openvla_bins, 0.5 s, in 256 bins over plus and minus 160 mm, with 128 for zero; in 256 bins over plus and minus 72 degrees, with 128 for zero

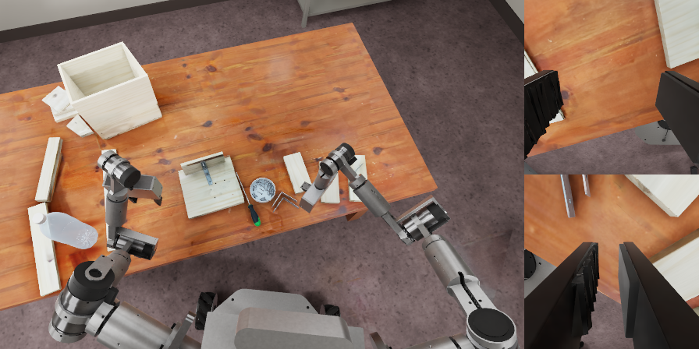R 181 96 1164, -1 39 92, 61 -73 32, 15. L -379 82 1059, -1 39 92, 100 9 -2, 72. Camera 1172, 1 -38 -92

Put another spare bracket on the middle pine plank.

102 144 136 128 127 125 46 128 128 128 128 128 128 254
